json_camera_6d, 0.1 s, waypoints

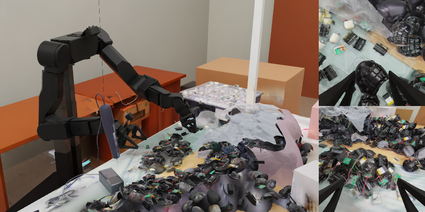R -86 162 1652, 88 44 -19, -34 30 -89, 99. L 174 112 1838, 50 83 25, -9 34 -94, 61. Camera 804, 0 -94 -34
{"right": {"position": [-0.086, 0.162, 1.652], "rotation": [0.337, -0.847, -0.411, -0.339, 0.298, -0.893], "gripper": 0.099}, "left": {"position": [0.174, 0.112, 1.838], "rotation": [0.861, -0.447, -0.242, -0.088, 0.338, -0.937], "gripper": 0.061}}

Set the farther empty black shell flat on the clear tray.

{"right": {"position": [-0.086, 0.162, 1.652], "rotation": [0.338, -0.847, -0.411, -0.338, 0.298, -0.893], "gripper": 0.099}, "left": {"position": [0.164, 0.114, 1.843], "rotation": [0.798, -0.363, -0.481, -0.376, 0.323, -0.868], "gripper": 0.055}}
